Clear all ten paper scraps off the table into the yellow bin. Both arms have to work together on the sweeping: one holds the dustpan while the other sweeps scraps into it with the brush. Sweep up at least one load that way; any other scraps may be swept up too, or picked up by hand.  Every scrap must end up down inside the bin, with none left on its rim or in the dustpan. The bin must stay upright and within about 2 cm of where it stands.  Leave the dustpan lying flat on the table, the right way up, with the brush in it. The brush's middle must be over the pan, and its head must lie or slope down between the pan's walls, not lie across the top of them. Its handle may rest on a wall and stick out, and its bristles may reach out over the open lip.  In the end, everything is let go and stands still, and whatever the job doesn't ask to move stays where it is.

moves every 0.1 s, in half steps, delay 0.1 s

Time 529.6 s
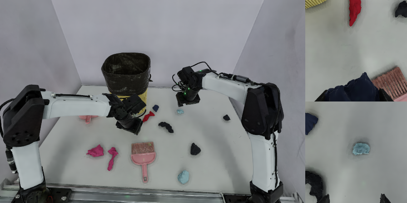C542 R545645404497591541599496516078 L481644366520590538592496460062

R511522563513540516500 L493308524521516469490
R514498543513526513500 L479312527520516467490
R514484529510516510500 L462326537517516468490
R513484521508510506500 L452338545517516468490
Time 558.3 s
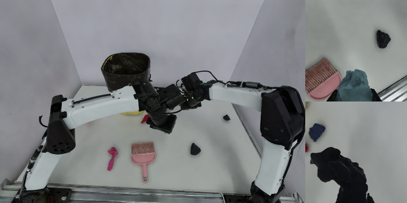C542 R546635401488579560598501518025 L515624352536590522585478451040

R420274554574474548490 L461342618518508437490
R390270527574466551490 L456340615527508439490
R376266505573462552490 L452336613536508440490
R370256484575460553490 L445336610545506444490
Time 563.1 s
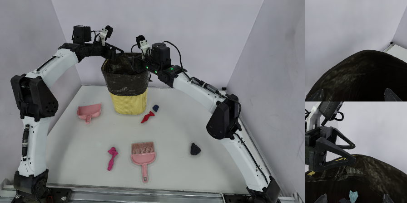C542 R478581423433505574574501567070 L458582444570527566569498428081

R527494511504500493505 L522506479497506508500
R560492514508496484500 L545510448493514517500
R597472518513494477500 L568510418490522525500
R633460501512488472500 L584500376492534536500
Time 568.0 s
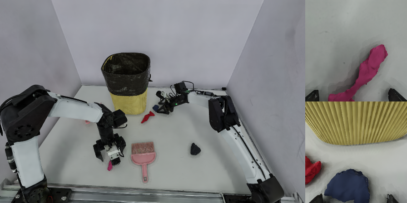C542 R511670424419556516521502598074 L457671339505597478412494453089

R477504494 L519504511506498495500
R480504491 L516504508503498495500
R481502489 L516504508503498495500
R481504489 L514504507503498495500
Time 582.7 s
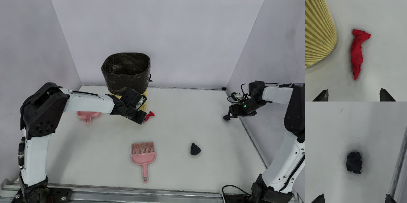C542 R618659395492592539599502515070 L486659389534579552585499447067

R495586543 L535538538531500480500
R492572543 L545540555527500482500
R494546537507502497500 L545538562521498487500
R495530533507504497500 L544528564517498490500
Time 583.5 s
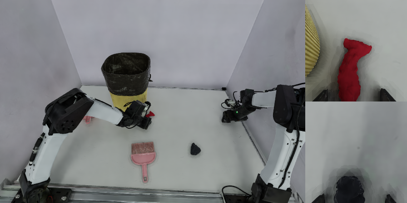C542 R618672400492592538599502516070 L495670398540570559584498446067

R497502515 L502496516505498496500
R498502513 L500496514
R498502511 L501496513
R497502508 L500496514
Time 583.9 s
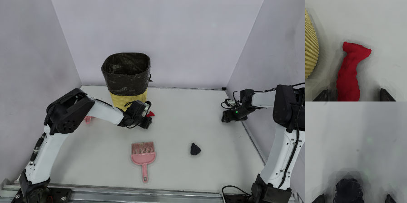C542 R617672401492592539599502516070 L496670399540569560584498446067

R498502506 L499496512
L498496511
L497496508
L499496504
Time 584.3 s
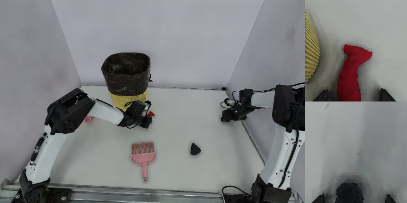C542 R617672402493591540599501515070 L495670400540568561584498446067

L501496503
L502496501
L502496501
L502496501
L502496501
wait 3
R499502497498500499460 L500498500500500500460
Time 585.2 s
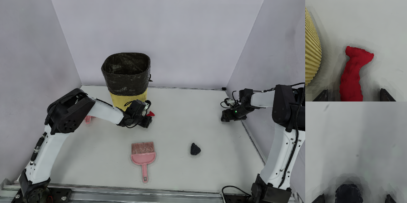C542 R617672402493591540599501515070 L495670400540568561584498446067

R499500497498500499460 L501498498500500500460
R498500496499500502460 L500498500500500500460
R498500496499500502468 L501498498500500500472
R499500494499500502474 L501498498500500500477
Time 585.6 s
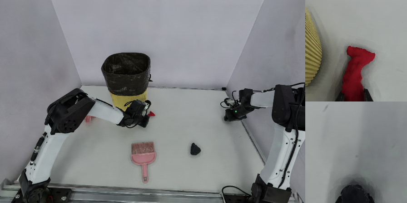C542 R617672402493591540599501515024 L495670400540568561584498446022

R501500496497500501476 L501498498500500500480
R500490493497500501476 L502492494500500500480
R500482493497500501476 L502486489500500500480
R501456491 L502464475
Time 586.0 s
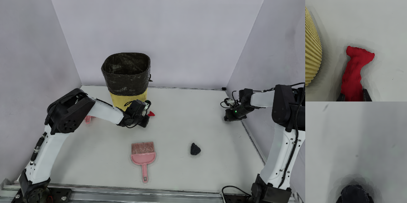C542 R617672402493592539599501515024 L495670400540568562585499447021

R501430491501500498490 L505444460
R494392505508496496490 L507406440499504494490
R486356524514494493490 L512378421500508490490
R466328564528486488490 L513360407498516482490
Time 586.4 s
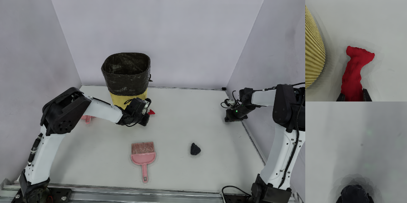C542 R616667400492593535599503516024 L496660397542566562584498446021

R444322585535480485490 L511356401496520478490
R417336594539476485490 L501356402494526469490
R401350595539474485490 L496354403495530465490
R389358592544474489490 L484352417497530462490
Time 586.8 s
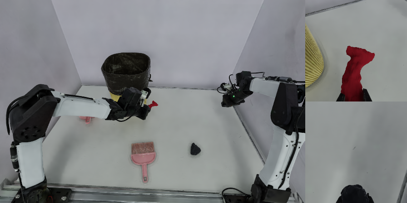C542 R604645414491587548596495527024 L498633387556555561578489438021

R384362593548474489490 L476348433501528460490
R377376585549474495490 L462350457505522460490
R372378585554474498490 L441356484507514461490
R366372583558474503490 L426366510509506465490
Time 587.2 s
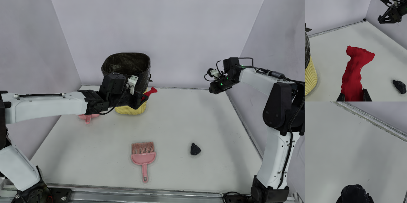C542 R583629425484577562591487540024 L493604382572537559568478430021

R364362579562474506490 L419370523511502469490
R360348571566476509490 L417376540511500476490
R359338561569476513490 L418368553511498481490
R361330548569478516490 L424380572508500491490
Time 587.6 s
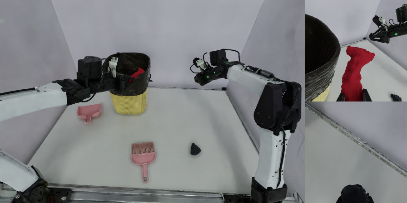C542 R560615432472562574585480549024 L478585391572523566569475433021

R364320540570478521490 L431404584505504503490
R367310528570482526490 L451460607498510518490
R369304518569482530490 L468516628493514529490
R366308505565484537490 L478564642492516533490
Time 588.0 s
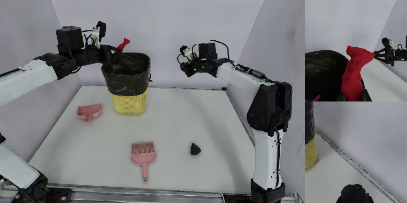C542 R538596435458539582580474554024 L466565410569516571572480434021

R365314495561486542490 L480582646495518533490
R358344485549488545490 L475582636501518530490
R352370479537488549490 L472572623509516526490
R346416470521488548490 L473560590510514521490
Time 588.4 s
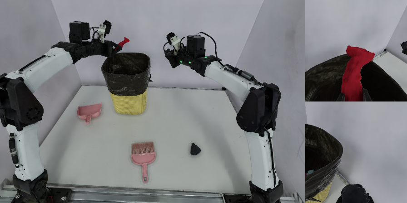C542 R513579433445516582579477557024 L461576437567525570573490433021

R345450465507488546490 L478548565510514517490
R357482461497488539490 L493528529507514512490
R370494460492490536490 L504514505504512505490
R405494465493494529490 L510508490501512503490
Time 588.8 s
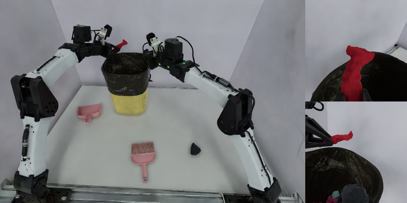C542 R484583425434509575574492566024 L457582446566527570573498431021

R434490472493496524490 L511506488499510502490
R473472486499502519490 L511506488499510502490
R497456498504504515490 L510506490499508502490
R512448503508506513490 L507506490497508501490
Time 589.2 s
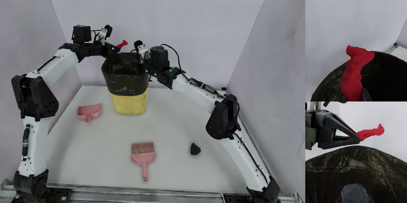C542 R476587422432511573573499568024 L457582446568527568571499430021

R514446505511506512490 L506504492
R514450505509506511490 L503504495
R512452503509506511490
R511452502510504510490
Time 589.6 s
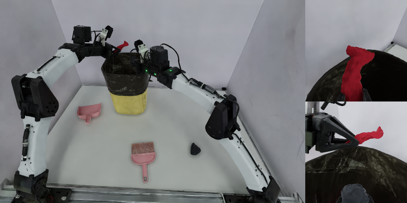C542 R476586422433511573574500567024 L458583445570528566569498428021

R509454501510502510490
R507458500509502508490
R506468499507500507490 L499496502
R505476496
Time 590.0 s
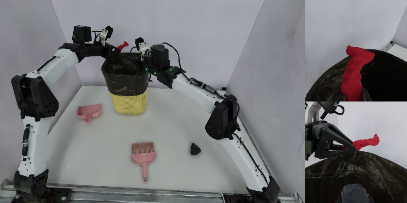C542 R477582423434506574575500567024 L458582444570528566569498428021

R504486498
R501494496
R501498496
R501498496
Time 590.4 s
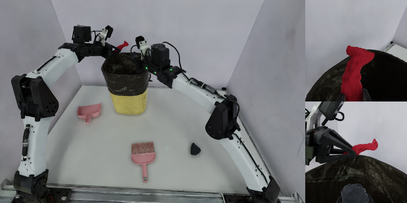C542 R477581423433504575575500567024 L458582444570528566569498428021

R501498496
R501498496
R502498497
hold
R499504497
R498508499
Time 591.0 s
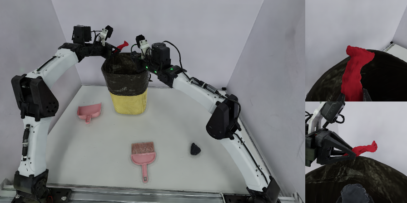C542 R477579422433503575575500567024 L458582444570528566569498428021

R497510501
R497508501
R497504501
R499504502
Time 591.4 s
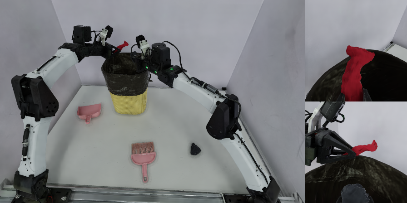C542 R477580422433504575575500567024 L458582444570528566569498428021

R499504502498500499532 L499500502500498500536
R499504502498500499532 L499500502501500498536
R500502500498500499530 L500500500501500498532
hold
R497498486496502499500 L497496486496496499500
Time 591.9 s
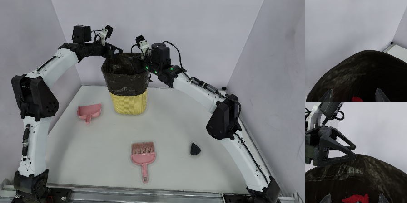C542 R477581422434505575575501567055 L458581445570527567569499428056

R497498472491504499500 L493492471491494499500
R499504434478506497500 L482482434483484496500
R502506397466510496500 L472456399478478493500
R508516353457514495500 L451444358478466490500
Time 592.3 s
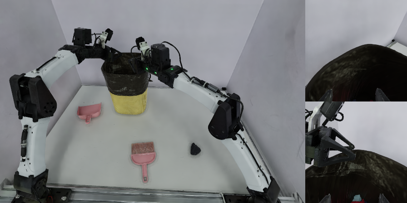C542 R477584417435514575576505565055 L455587441565534568574493433056

R515522332453518495500 L436438338479458488500
R524562333452520489500 L426492336475450490500
R531598347450524485500 L419536353473444494500
R532640364450526478500 L418596379472438495500
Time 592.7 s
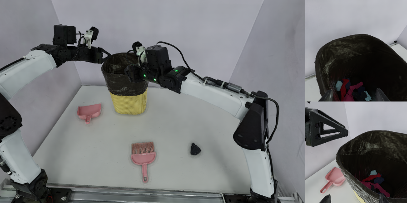C542 R478584388437530572578517561055 L444580415552538577585484451056

R531662373451526472500 L419628399472432495500
R531670376455526470500 L430650418477430494500
R534668376461526469500 L437650436484430492500
R541662380466528468500 L443650456493434496500
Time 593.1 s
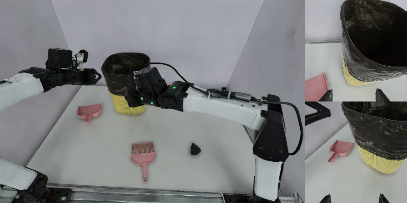C542 R479607367448554566584519551055 L434604398527552581596479481056

R544656382472530466500 L443652471497436501500
R552654385479534464500 L438650477499444509500
R559658388483538462500 L433646481502450516500
R568662386494544459500 L430640479500458522500
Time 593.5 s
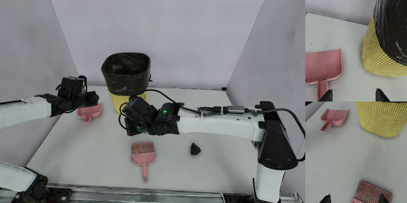C542 R482626347461568562590515541055 L425630392504558582598483508056

R575672386502548458500 L428634470499464526500
R581666388515550464500 L438598470500474524500
R583648392528548473500 L449568472503480521500
R578606418535542485500 L470532484505486513500
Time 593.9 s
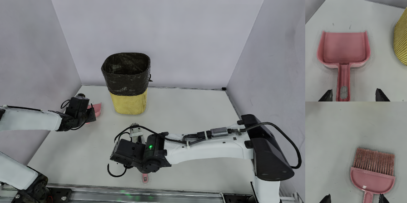C542 R487646326480573566597504525055 L416650387486561578598496522056

R569572441539534493500 L481514492506490509500
R558544479533526494500 L489506495503494507500
R550530505526520491500 L491508492501496506500
R546524522521514487500 L492512487498498506500
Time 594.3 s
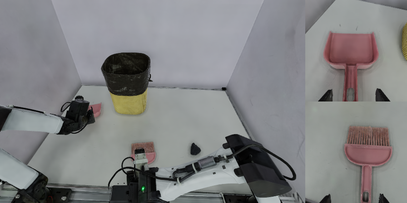C542 R490652316485565574599506514055 L414650388482557580597496524056

R543524522517508482500 L493514486496498507500
R540526520516504480500 L495514487496498507500
R541528518515504479500 L497510491
R535526516513502480500 L498510492
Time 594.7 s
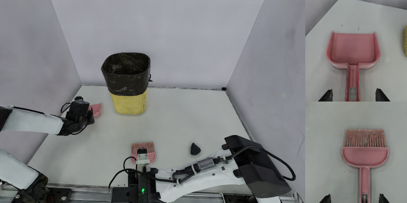C542 R492652317488563577599505512055 L414650387480557580597498526056

R525518512510502485500 L497508493
R512504508506500492500 L499504497
R504496505
R499496502
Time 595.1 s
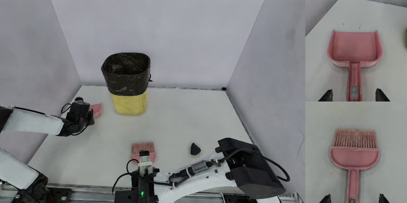C542 R495655319492560580599498511055 L413651387479557579597499526056

hold
hold
hold
hold
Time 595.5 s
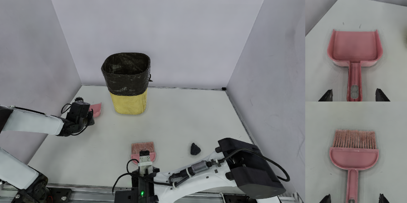C542 R495655319492560580599498511055 L413651386479558579597499526056

hold
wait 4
R496512502 L500516510
R496528507 L498534521
R495552514499502502500 L494556530
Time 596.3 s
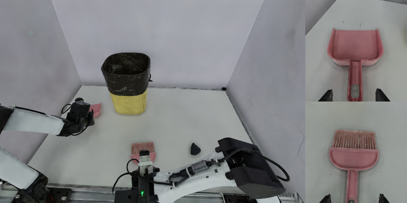C542 R495655320492560580599498511055 L413656387478560577597502526056

R495576518 L493562539505502496500
R496584517 L493542539509502494500
R495580514 L494524534512502493500
R492556509 L501498527514504493500
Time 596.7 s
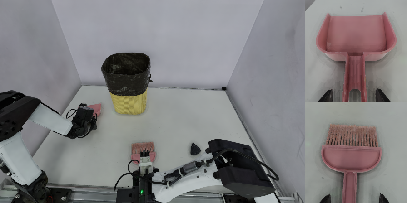C542 R496665322495560580599496510055 L412666389478562575596503526056

R489540505 L503488521513504495500
R490528500 L500486514509502497500
R494522498 L497488512507502497500
R497520498 L496492509
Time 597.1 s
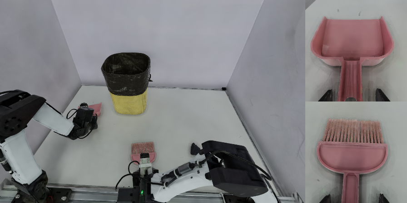C542 R495668323493560580599498510055 L413665391479559578597500525056

R499518497 L494492508
R501518498 L496494507
R501518498 L498498503
R501516498
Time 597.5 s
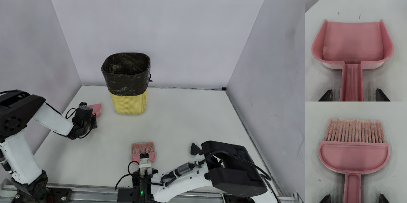C542 R495668323492560580599499510055 L412665392480558579597499525056

R501512498
R501506498
hold
hold
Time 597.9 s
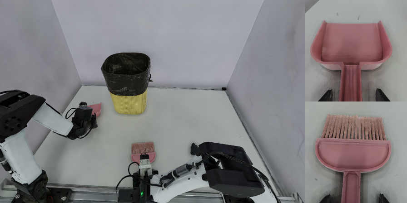C542 R495670323493560580599498510055 L413664392481558579597499524056

hold
hold
R498498499498500499460 L498500499500500500460
R498498499498500499460 L498500499500500500460
R501498498498500499460 L498500499500500500460
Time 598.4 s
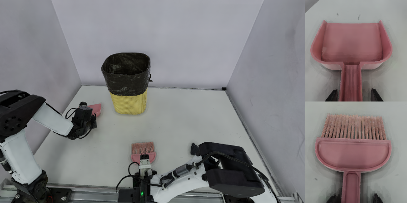C542 R495670323493560580599498510022 L413664392481558579597499524026

R500498500500500500479 L500498500500500500476
R500498500500500500479 L500498500500500500476
R500496500500500500480 L500498500500500500476
R500484500 L500488500
R498470499 L502476501
R497440501 L502448501
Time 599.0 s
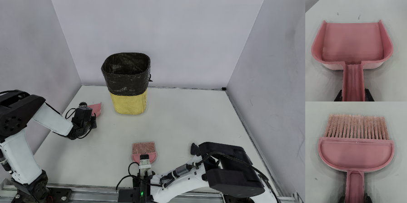C542 R495670323493560580599498511021 L413664392481558579597499524026

R498410503498500499490 L503422502
R508380520498496489490 L508398488498504499490
R513354538498492482490 L517386475498508499490
R540352569493484461490 L527406431493516500490
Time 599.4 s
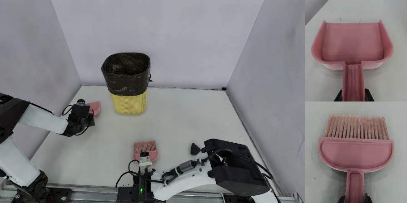C542 R497662325496563578599492511021 L412653389482558579597499524026

R567360589489476442490 L537434392486524503490
R599376599479464425490 L553480357484536502490
R617384599468454415490 L556524332481542499490
R628384585457440417490 L574546349491546489490
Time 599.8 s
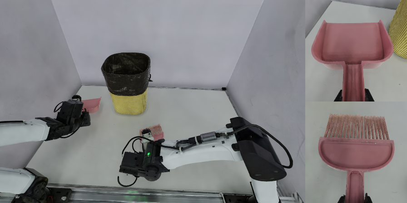C542 R510646340510569571591464522021 L419643372495559581600498508026

R629380573449432422490 L594542380503548478490
R635382558442422432490 L628512422513552463490
R637384547440416440490 L654482452521554451490
R644400537436408449490 L679444474525558449490
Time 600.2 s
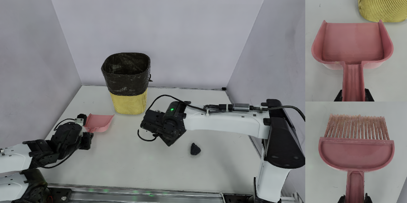C542 R532632353520582554564447556021 L434651355523558578597490479026

R648412531434402455490 L694422482525562449490
R652434526433398464490 L702422473521570466490
R654450523431394473490 L707416466520576475490
R656472512434394484490 L716414453525584485490
